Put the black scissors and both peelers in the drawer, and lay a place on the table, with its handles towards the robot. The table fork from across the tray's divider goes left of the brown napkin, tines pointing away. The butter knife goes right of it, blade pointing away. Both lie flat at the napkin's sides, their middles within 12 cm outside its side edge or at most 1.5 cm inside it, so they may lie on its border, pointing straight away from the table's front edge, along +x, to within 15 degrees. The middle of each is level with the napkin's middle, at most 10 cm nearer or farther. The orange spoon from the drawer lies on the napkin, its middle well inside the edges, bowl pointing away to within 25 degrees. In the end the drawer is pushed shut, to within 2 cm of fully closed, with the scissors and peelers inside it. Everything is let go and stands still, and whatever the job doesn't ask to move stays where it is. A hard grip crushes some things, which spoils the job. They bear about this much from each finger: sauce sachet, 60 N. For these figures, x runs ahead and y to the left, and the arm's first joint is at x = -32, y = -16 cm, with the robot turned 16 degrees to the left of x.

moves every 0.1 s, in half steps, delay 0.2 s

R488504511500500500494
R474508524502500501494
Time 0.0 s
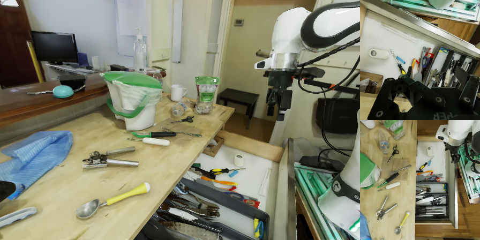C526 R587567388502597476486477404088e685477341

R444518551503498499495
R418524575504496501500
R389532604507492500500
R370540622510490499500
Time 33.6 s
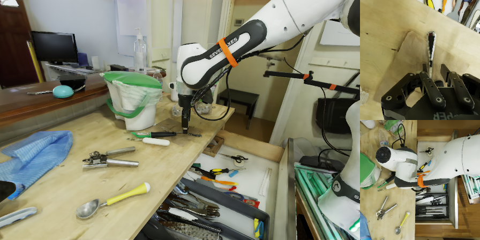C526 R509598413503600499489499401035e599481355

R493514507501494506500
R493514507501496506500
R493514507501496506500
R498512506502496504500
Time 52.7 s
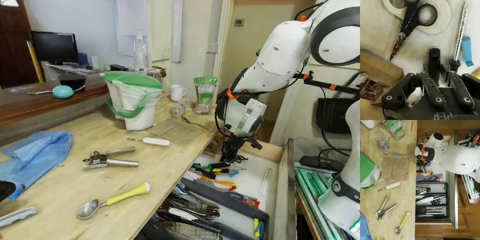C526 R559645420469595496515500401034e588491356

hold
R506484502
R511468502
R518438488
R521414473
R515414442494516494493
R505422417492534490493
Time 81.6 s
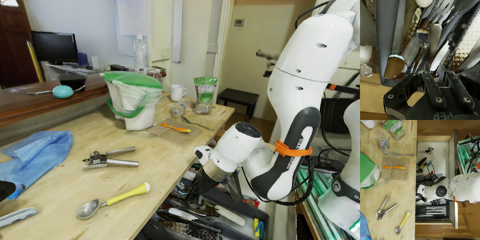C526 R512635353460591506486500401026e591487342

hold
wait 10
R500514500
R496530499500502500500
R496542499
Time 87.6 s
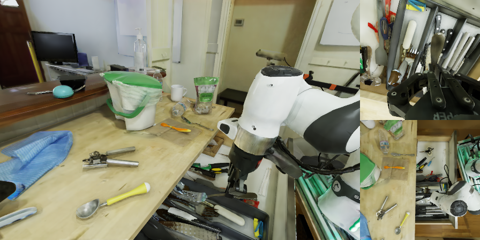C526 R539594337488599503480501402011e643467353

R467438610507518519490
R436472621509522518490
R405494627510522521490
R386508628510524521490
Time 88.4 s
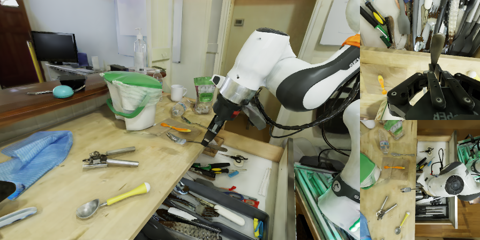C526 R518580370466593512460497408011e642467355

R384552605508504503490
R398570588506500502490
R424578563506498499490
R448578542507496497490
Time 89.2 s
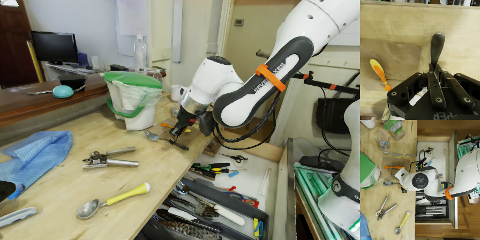C526 R494598390464592518453499412011e609475350

R498494506500494500490
R502492504500494500490
R504492505501494498518
R505492503501494498518
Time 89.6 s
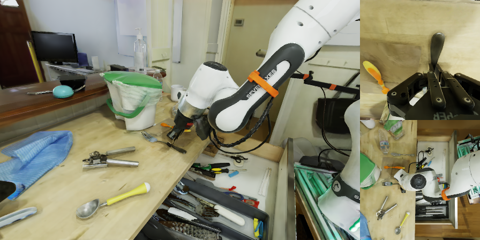C526 R493599391464591518453499412011e605477350

R503492502501496498518
R504494501500496500509
R506496499
R507496497
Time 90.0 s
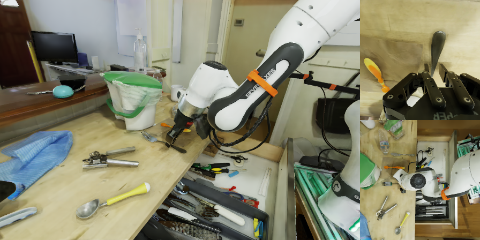C526 R493599391463591518455500411029e605477350

R507496497
R506498494
R508498496
R508502496
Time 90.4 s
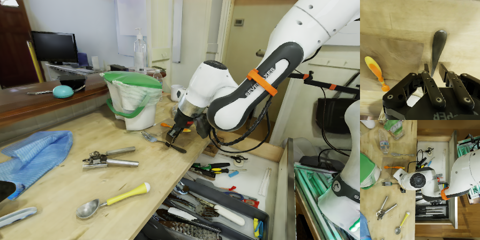C526 R492598392463591518456500410029e606476350

R508502498
R507502497
R506502499
R503500499
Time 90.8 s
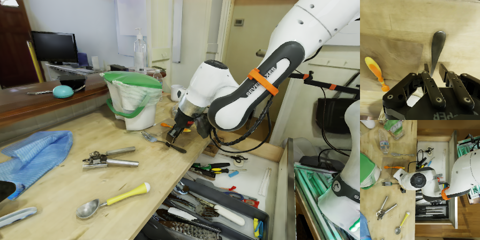C526 R493598391463591518456499410029e606476350

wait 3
R507488493
R517474485
R541450465
R563432446
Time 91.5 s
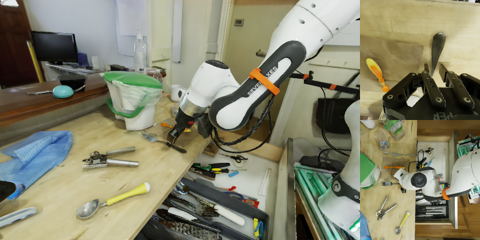C526 R494597391463591517456499410029e609475350

R596432415498504496500
R619440390497506493500
R636464372495508489500
R642480367495508489500
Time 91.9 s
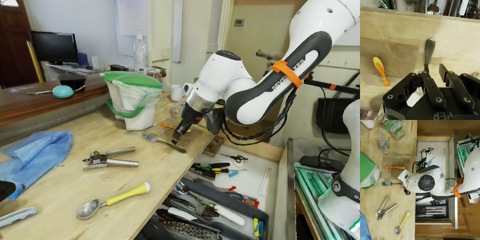C526 R503589381464591518458502409029e621470351

R642492367496510485500
R639498367497510483500
R637498370497512479500
R633496373498512477500
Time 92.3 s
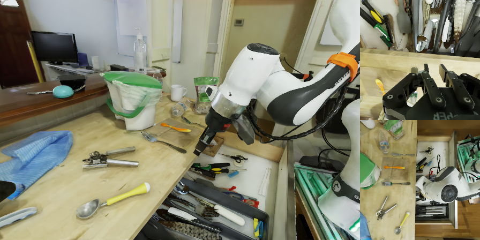C526 R523588360472595517457503410029e640467355

R631496376498512474500
R628496374497514472500
R626498373497514472500
R624498372499514473500
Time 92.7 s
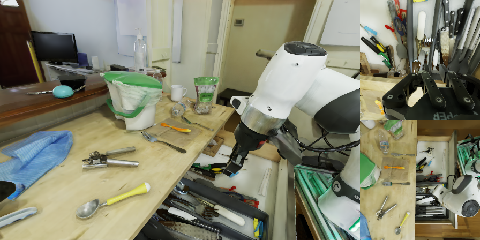C526 R543588340486598516455508411029e652467356

R623500373499512476500
R622500375500512478500
R621508377499512483500
R621516377500512486500
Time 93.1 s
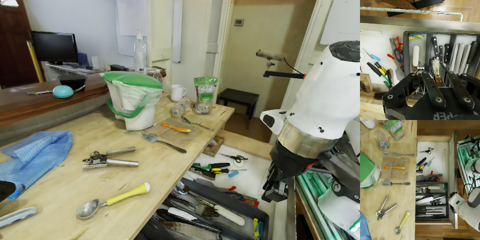C526 R563588320501599515455514412029e657468358

R612544387501512491500
R604568399502510494500
R580608424503510502500
R557642440502510508500
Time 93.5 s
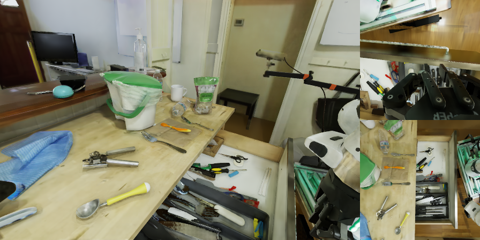C526 R582593302507599514455516412029e657468356

R532666463502510508500
R515674481501508506500
R495664497502508504500
R481654504502508501500
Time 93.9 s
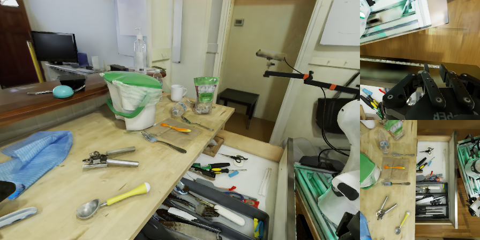C526 R590612297503599514453513413029e648467348

R475626505503508499500
R474604502501508498500
R473568494501506498500
R475542488500506500500
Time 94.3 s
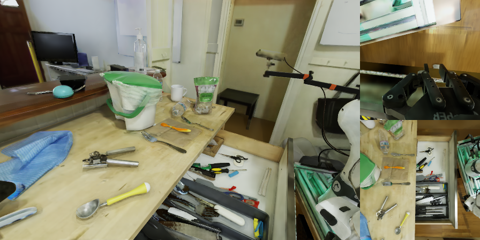C526 R589630300502599515453514413029e632468335

R477524484499506502500
R480516487499506504500
R483512489499506504500
R484512492501506503500
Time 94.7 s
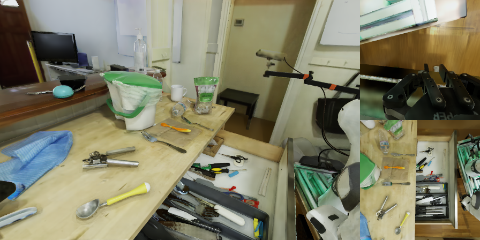C526 R588634299503599515453515413029e624470331

R487512491499506502500
R491510492
R496508495
R501504498
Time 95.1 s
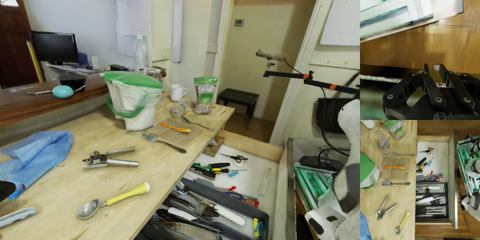C526 R586636299502599514451514414029e622471330

R502500497
R504496498
R501496498
R502496501
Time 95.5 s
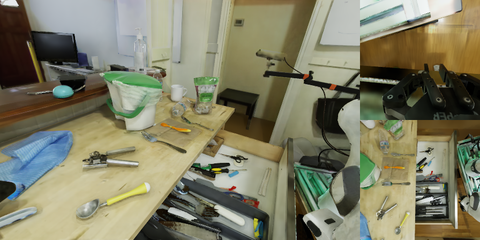C526 R586636298503599514450514414029e621472329

R501496503
R501496503
R502496501
R502496501
R502496501
R502496501
R502496501
R502496501
R502496501
R503498502
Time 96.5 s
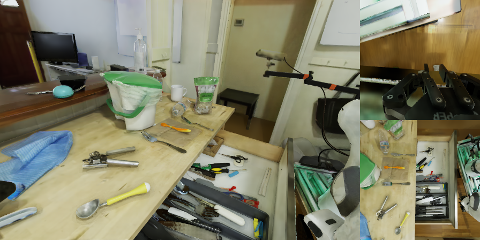C526 R586636298502599514450513414029e621472329

R503498502
R503500502
hold
hold
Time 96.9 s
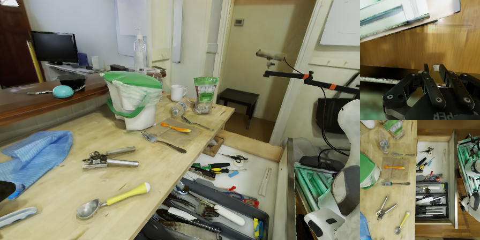C526 R586636298502599514450513414029e622471329

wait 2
R495500504
R488500507
R483500511
R477500513
R473500515
R470500516
R464500517
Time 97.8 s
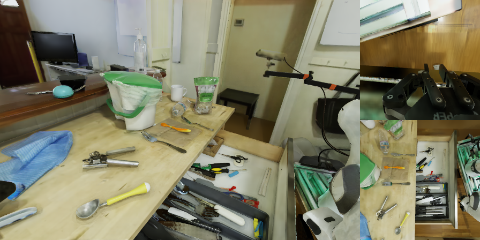C526 R585636299502599514449513415029e622471330

R459500518501496503500
R447502525
R438502531499496504500
R419504542498498506500
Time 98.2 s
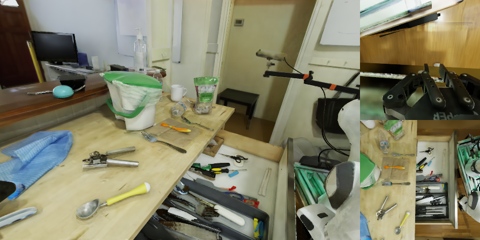C526 R582635301502599514450513415029e621471330

R400504553496498509500
R377506565496498514500
R362506574494498516500
R350508580495498518500
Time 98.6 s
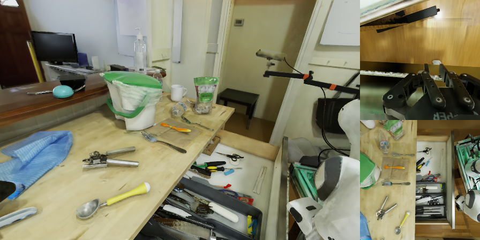C526 R575635306498599513450510414029e619472332

R343510583495496518500
R341512586496496517500
R343514587498496513500
R350516585501496513500
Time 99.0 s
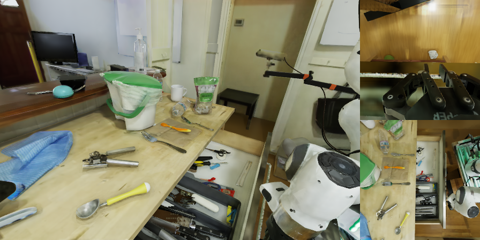C526 R557634316489599509449502414029e614473335

R355516584506496513500
R368518578509496518500
R378518575514496522500
R391520566518496527500
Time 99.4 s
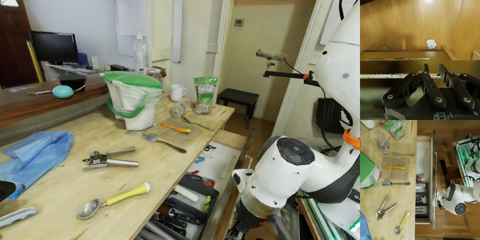C526 R540633327483598509449499414029e607477334

R399520558520498528500
R400522556523498530500e457600327
R396522558525498531500
R390522564524496528500
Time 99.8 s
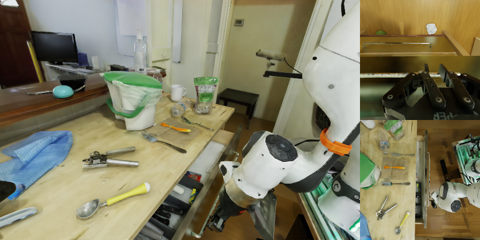C526 R528633335470594515449497414029e603483323

R386520570522498524500e449628372
R387518571518498519500
R391512569514498514500
R399508565511496509500e440552508
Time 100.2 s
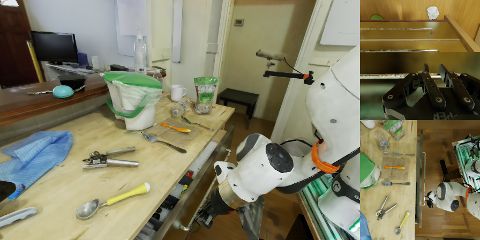C526 R518635341460589521449498414029e600493307

R408506561507496504500e439532537
R423506554505496503500
R433506549504496501500
R448508538507496500500e464514532
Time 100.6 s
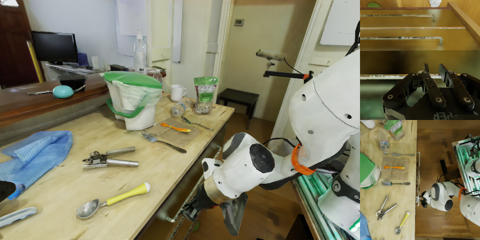C526 R508635347457587523449498414029e594498306

R461510529507496500500
R473510523508496498500
R481510518507496497500
R483510518507496497500
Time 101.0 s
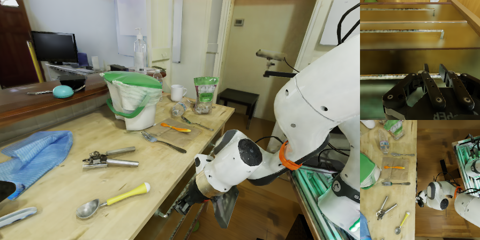C526 R504635349456587523449497414029e591499310

R483510518507496497500
R484508516
R487504513
R488502511
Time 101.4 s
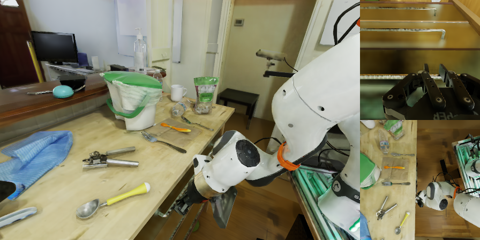C526 R503636350457587524451499413029e590499311

R492500509
R496500507
hold
hold
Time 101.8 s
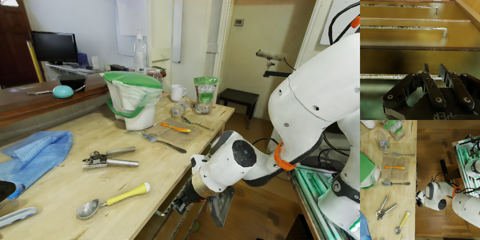C526 R501636351457587524451500413029e589500312

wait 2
R517496492
R533494483498500499500
R564476466494500491540
R593462447488502482540
R610438436485502476540
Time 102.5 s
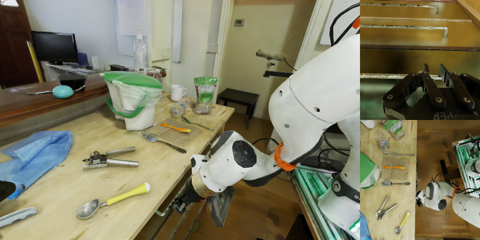C526 R502636351457587525451501413031e591497314

R617412426479500474540
R601398435479496481539
R589398449482496488530
R576428462487496491521
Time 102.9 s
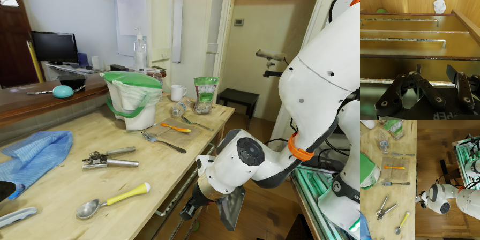C526 R512630345467592522449503414067e598486326

R566464467490496493513
R553490471494496494500
R543502476496498495500
R536504478
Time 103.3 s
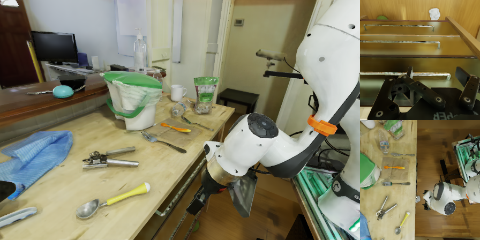C526 R517621343469593519450500413088e607476337

R532502478
R527498482
R518494488
R511494495
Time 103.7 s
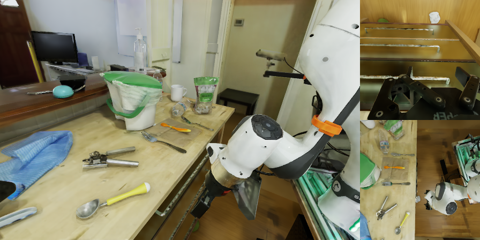C526 R520622341470594518451501413088e608476337

R503494499
hold
hold
R497504501
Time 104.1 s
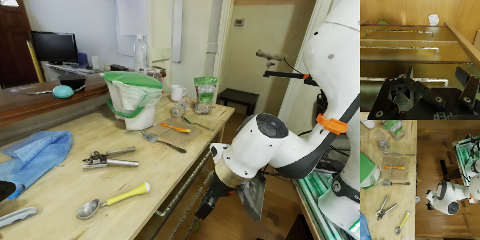C526 R522621340471594517451500413088e610475338

R497504501
R497504501
R497504501
R497504501
R497504501
R497504501
R497504501
R497504501
R497504501
R497502501
R496502499
R496500499
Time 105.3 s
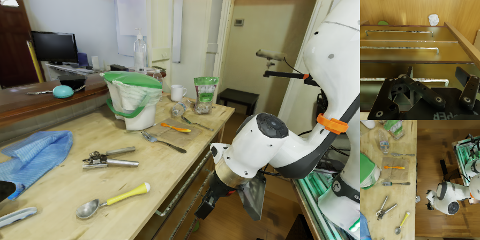C526 R522621340471594517450500413088e610475338

R496500499
R496498499
R496498499
hold
hold
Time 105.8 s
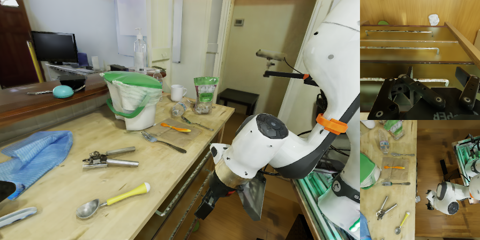C526 R522621340471594517451500413088e610475338

hold
hold
hold
hold
